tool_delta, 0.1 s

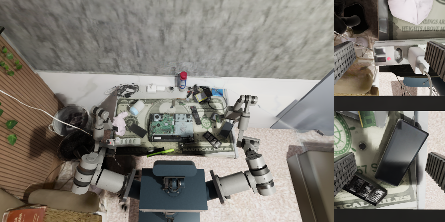R 453 1234 627, 1 100 2, 99 -1 -17, 81. L -405 1230 537, 0 100 -1, 100 0 2, 81. Camera 1341, 0 86 51, 100 -1 0

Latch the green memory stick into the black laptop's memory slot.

R524493505502503526500 L500500500
